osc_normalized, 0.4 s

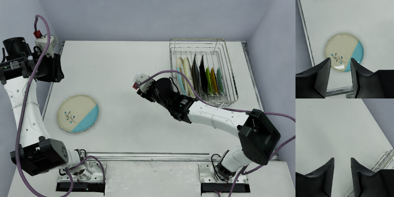R 322 33 201, 69 62 -36, 72 -54 44, 29. L 307 377 308, 69 -13 -72, -18 -98 0, 36. Camera -164 16 962, 49 1 -87, 1 -100 0

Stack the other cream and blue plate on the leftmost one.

[0.103, -0.260, 0.117, 0.081, 0.186, -0.390, 0.33, 0.000, 0.000, 0.000, 0.000, 0.000, 0.000, 0.18]
